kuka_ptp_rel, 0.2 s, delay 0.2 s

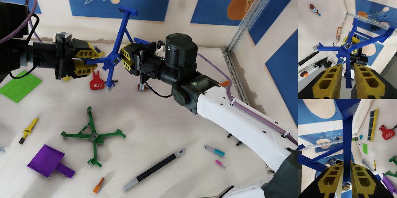R joints 30 90 70 7 -20 94, 409 -11 288, 62 75 -23, -26 -8 -96, 13. L joints -14 90 84 -28 60 -78, 354 63 320, 18 -94 -29, 39 -20 90, 23. Camera -1 -2 699, 53 -14 -84, -8 -99 12

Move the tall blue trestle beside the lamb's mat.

R: PTP_REL {A1 0.00, A2 0.00, A3 0.00, A4 0.00, A5 0.00, A6 0.11}
R: GRIP(0.0)
L: PTP_REL {A1 -0.71, A2 0.36, A3 -0.15, A4 0.83, A5 -0.44, A6 -0.49}
L: GRIP(23.9)
